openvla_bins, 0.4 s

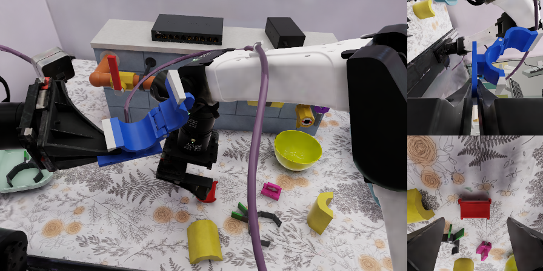R -4 88 578, -19 70 69, 13 -68 72, 87. L -113 12 338, 97 -5 22, 16 -55 -82, 6. Camera 519, 4 -72 -69

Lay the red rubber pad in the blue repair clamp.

130 150 144 126 130 126 215 127 128 129 127 127 127 0
